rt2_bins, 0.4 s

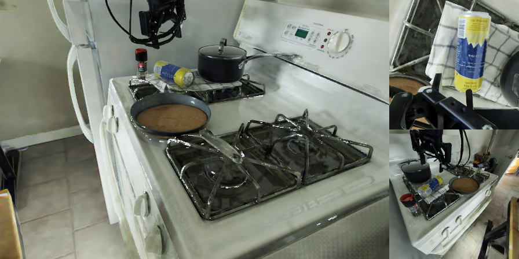R 609 275 174, 20 5 -98, 96 21 20, 87. Camera 224 -365 350, 52 67 -54, 80 -59 4

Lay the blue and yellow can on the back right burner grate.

0 128 128 128 128 128 127 2
